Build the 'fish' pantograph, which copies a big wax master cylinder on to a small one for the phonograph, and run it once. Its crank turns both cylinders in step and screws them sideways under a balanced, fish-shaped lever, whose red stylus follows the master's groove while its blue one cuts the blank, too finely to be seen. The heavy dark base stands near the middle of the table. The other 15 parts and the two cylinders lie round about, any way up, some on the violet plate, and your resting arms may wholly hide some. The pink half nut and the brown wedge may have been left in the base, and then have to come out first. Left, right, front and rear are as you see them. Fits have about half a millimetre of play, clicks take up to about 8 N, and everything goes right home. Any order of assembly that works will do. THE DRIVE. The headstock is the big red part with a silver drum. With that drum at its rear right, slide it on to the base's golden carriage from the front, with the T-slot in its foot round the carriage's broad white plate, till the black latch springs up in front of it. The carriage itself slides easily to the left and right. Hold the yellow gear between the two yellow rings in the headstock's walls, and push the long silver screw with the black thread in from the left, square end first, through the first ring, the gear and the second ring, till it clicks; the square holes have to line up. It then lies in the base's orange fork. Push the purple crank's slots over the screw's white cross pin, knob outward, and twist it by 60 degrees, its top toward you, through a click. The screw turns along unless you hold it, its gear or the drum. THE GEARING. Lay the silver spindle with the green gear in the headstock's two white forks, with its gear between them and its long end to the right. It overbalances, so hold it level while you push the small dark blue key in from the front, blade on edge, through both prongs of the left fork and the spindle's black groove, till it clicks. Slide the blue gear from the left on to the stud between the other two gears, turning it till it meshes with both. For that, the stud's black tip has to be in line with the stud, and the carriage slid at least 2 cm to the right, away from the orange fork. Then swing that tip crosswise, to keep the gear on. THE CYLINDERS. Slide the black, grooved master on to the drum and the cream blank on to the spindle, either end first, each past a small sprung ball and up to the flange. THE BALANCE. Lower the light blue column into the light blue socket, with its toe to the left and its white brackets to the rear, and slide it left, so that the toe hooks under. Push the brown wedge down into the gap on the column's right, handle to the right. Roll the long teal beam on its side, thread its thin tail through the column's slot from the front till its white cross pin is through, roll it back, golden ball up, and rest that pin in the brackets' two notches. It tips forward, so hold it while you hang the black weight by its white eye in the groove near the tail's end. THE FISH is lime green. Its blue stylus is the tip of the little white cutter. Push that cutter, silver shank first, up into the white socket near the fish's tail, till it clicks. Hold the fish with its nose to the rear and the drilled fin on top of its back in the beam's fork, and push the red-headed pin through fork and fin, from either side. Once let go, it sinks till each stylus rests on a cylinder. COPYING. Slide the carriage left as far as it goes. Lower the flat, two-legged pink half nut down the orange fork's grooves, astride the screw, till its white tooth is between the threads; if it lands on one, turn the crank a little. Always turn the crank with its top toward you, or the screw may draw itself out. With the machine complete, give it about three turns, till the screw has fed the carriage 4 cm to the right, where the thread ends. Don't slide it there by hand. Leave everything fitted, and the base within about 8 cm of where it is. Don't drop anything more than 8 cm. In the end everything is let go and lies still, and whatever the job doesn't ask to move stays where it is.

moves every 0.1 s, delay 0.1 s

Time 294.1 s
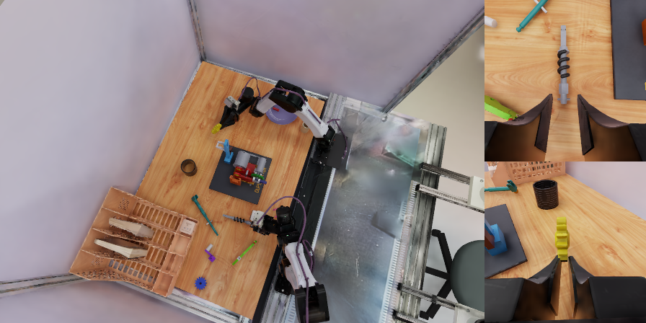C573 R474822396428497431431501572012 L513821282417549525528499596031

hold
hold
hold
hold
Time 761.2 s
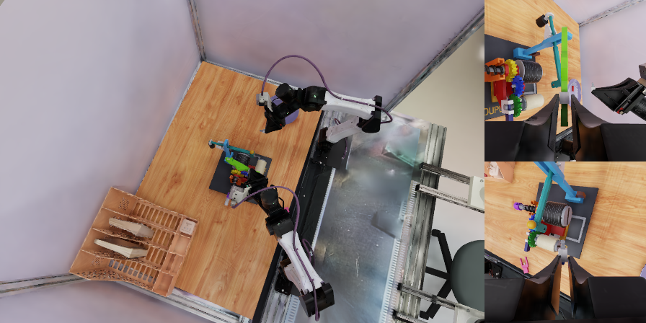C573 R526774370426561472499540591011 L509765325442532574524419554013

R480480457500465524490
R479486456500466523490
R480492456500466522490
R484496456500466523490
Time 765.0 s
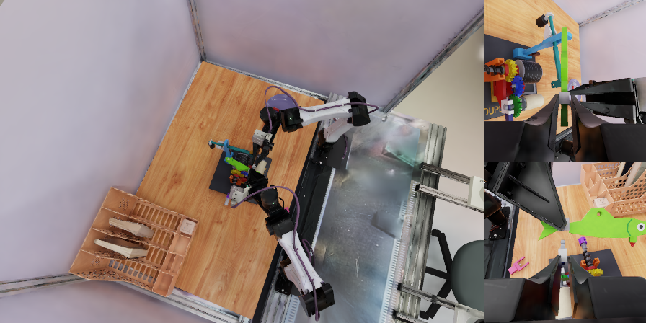C573 R515772332458517411410505543011 L509765325442532574524419554013

R495491500
R495491500
R496491500
R496491500
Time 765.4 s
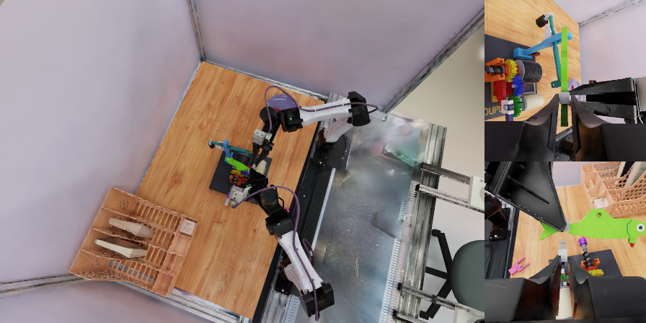C573 R515772332458516411410505543011 L509765325442532574524419554013

R496493500
R497495500
R498499501
R498501501
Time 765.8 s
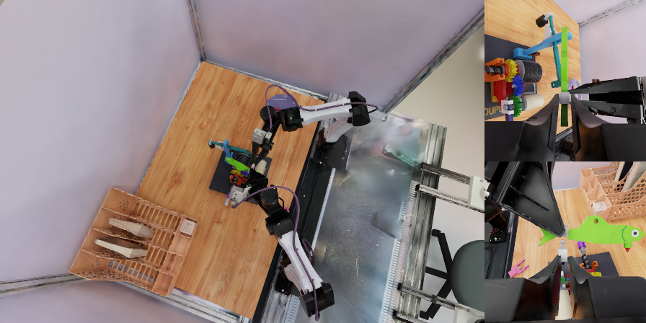C573 R514770331458515411410504543011 L509765325442532574524419554013

hold
hold
hold
hold
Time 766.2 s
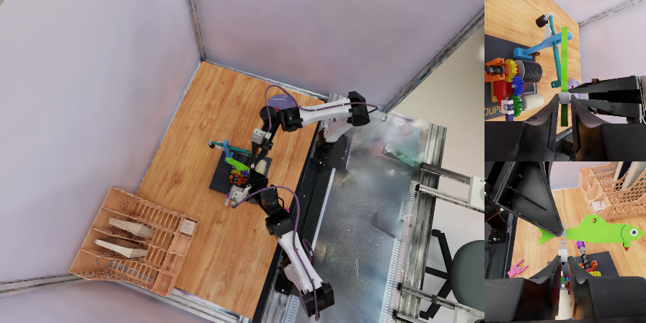C573 R514770332457516411410504544011 L509765325442532574524419554013

hold
hold
R500500501499499499490
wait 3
R502499499
R502499499
R502499499
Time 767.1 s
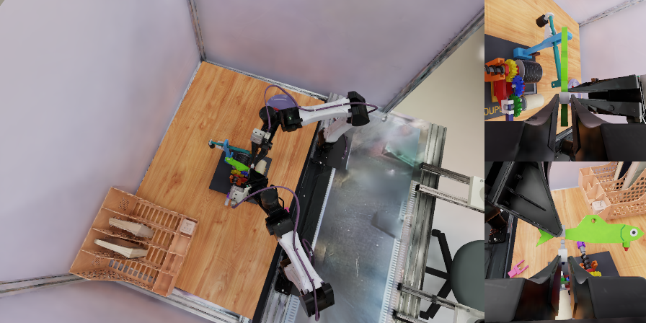C573 R513770331457516411410505544011 L509765325442532574524419554013

hold
hold
hold
hold
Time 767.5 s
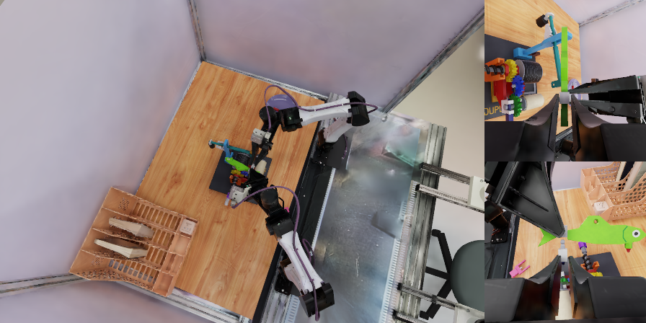C573 R514770331459515410410506543011 L509765325442532574524419554013

hold
R499499500
R498499499
R497498499
R497498498
R497498498
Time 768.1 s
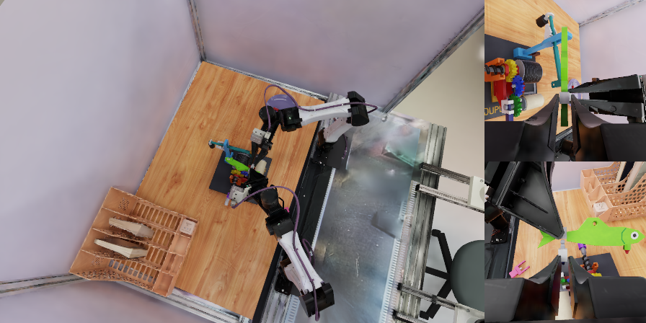C573 R513769331459515410410505543011 L509765325442532574524419554013

R498498497
R498497497
R498496497
R498496497
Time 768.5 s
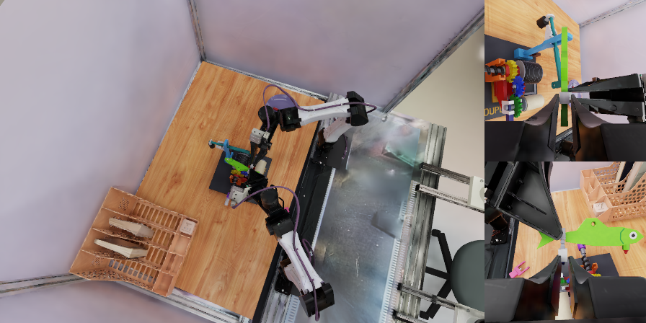C573 R513769331459515410410506543011 L508765325441532574524419554013

R498497497
R499497497
R499497497 L502501501
R499497497 L501501501
R499497497 L501501501
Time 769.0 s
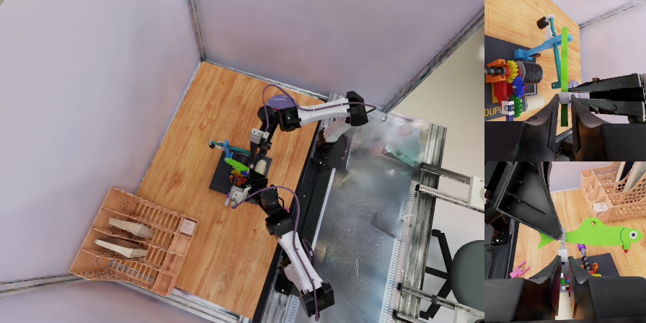C573 R512769331459515410410507543011 L508765324441532574524419554013

R499497498 L502501501
R500497498 L502501501
R500497498 L503501501
R500497499 L503501501
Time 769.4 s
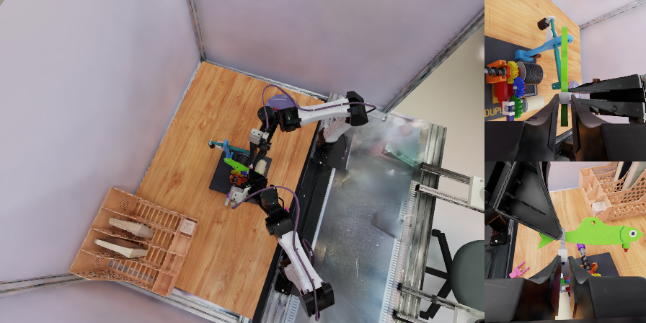C573 R512769331458516411410507544011 L508765324440532573523419554013

R500497499 L503501502
R501497499 L503501502
R501497499 L503501501
R500497499 L503501501
R500497499 L503501501
R500498499 L503501501
R500497499 L503501501
R500500502 L503501502
R500501505500500500490 L504501502500503499490
R500502506 L504501503
R502505506500498501490 L504502503
R504507506501497502490 L504501502
R503506505501497502490 L504501502
R502505504 L504502502
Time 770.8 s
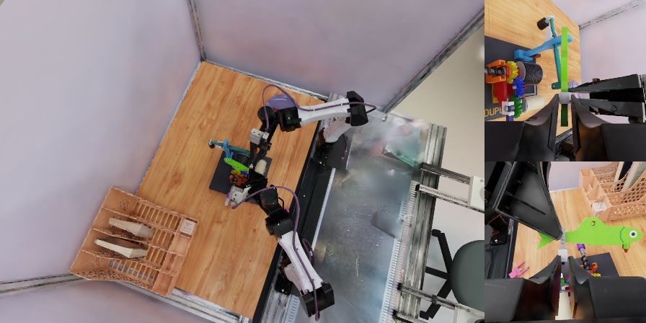C573 R512769331458516411410506543011 L508765324440532574524419554013

R502505502 L503502502
R501504501 L503502502
R501504502 L503502502
R501504502 L503502502
R501503502 L503502502
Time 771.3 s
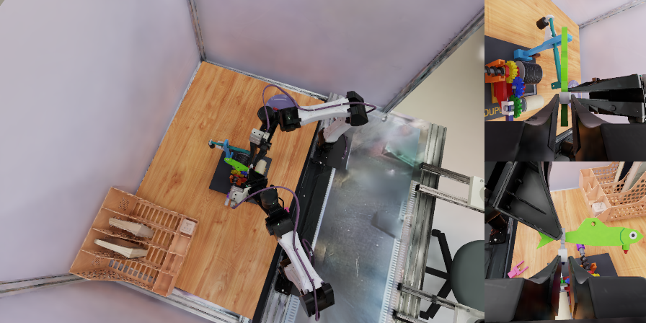C573 R512769331458516411410505543011 L508765324441532574524419554013

R501503502 L502502501
R501503502 L502502501
R500502502 L502502501
R500502502 L501502501
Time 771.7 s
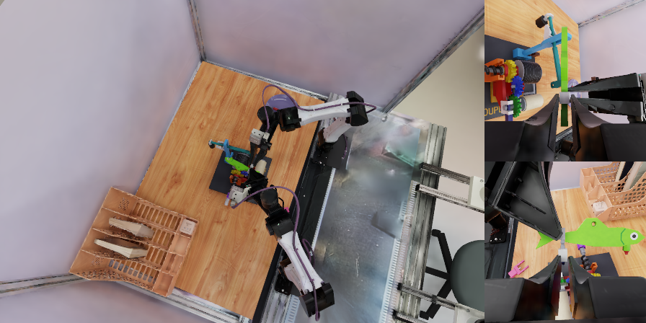C573 R513769331459516410410505542011 L509765325442532575524419553013

R500502501
hold
hold
hold
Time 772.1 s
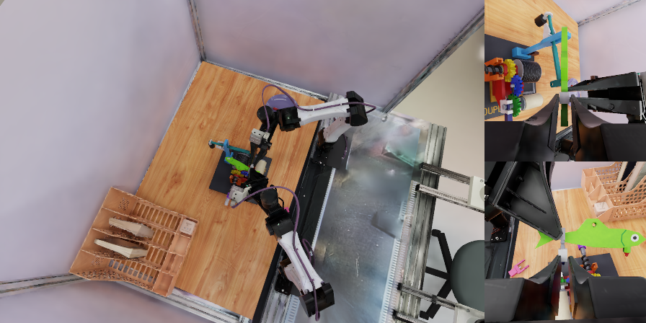C573 R513769331460516410409505541011 L509765325442532575524419553013

hold
R500502504
R500502506 L500501499
R503503507500502500490
R506504505500504499490
R506504504500504499490 L499501498
R505503503500504499490 L499501498
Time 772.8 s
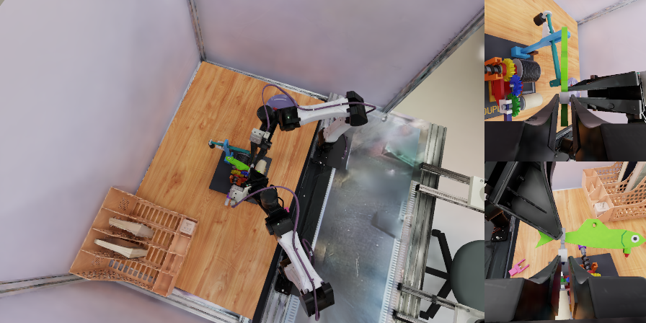C573 R513770331460516409409505541011 L509765325443532576525419553013

R502501503500504499490 L497500498
R500500502500504499490 L496500497500497501490
R500499501500504499490 L496500497500497501490
R500499501500504499490 L496500497500497501490
R500499501500504499490 L497500497500497501490
R500499501500504499490 L497500497500497501490
R500499501500504499490 L497500497500497501490
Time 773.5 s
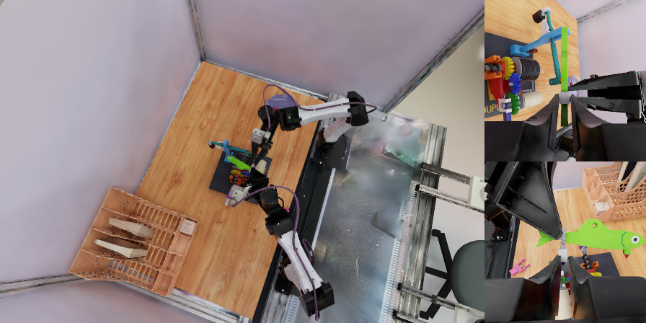C573 R514770332460516410409505541011 L510765325444532576525419553013

R500499501500504500490 L497500497
R500500502500503500490 L497500498
L498501498
R500502501 L498502498
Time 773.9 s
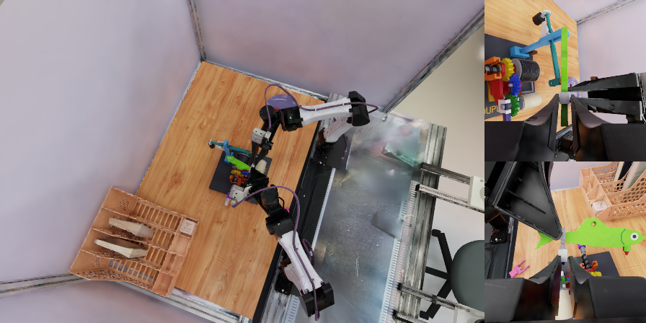C573 R514769332457516411410505544011 L510765325443532576525419553013

R500503501 L498503498
R501503501 L498503498
R501503501 L499502498
R501502501 L499501498
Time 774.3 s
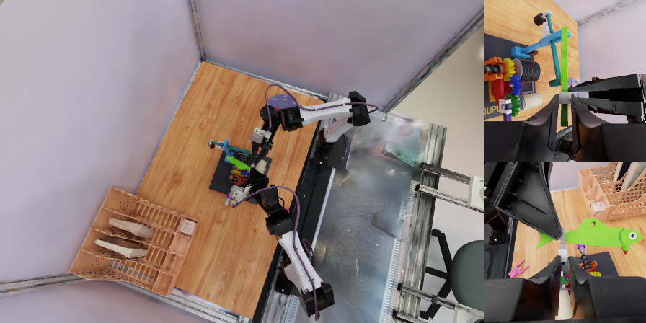C573 R514769332457515411410505544011 L510765325443532575524419553013

R500502500
R500501500
R500502500
hold
R500502503 L498499499
R500502506500500500490 L498500499
R502504506 L498499499
R505507503500500499490 L498499499
R505507503 L498499499
R504506502 L498496500
